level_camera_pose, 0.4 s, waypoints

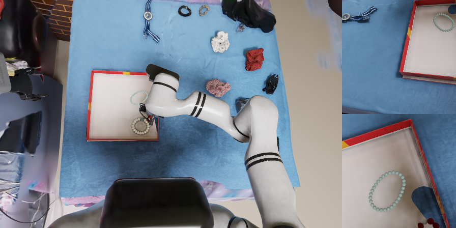R 23 784 166, -5 100 5, 96 7 -28, 16. L -328 689 231, 40 86 32, 21 25 -94, 63. Camera 861, 12 97 21, 99 -12 0
R506696292495600505596507472016 L418672308540586532521525406063

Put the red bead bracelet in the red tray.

R483696295490599510595513472000 L418672308540586532521526406064
